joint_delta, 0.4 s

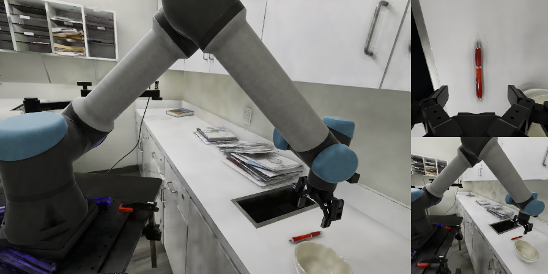R joints -179 -44 88 -133 -90 -18, 687 141 91, -1 0 -100, 32 -95 0, 85. Camera 338 -369 490, 1 95 -32, 100 1 7

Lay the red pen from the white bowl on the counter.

R500490499510500500499
